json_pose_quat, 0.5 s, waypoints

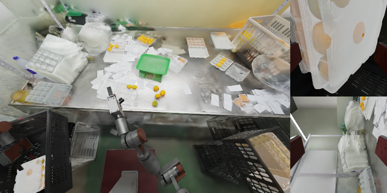R 622 24 263, 93 36 2, 1 1 -100, 84. L 240 663 -38, -69 -27 -67, -63 -24 74, 84. Camera 333 -175 764, 46 -1 -89, -2 -100 0
{"right": {"position": [0.622, 0.024, 0.263], "rotation": [0.590, -0.577, 0.397, -0.401], "gripper": 0.084}, "left": {"position": [0.240, 0.663, -0.038], "rotation": [0.336, 0.755, -0.515, -0.226], "gripper": 0.084}}

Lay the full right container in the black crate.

{"right": {"gripper": 0.083}, "left": {"position": [0.355, 0.614, 0.082], "rotation": [0.348, 0.825, -0.411, -0.174]}}
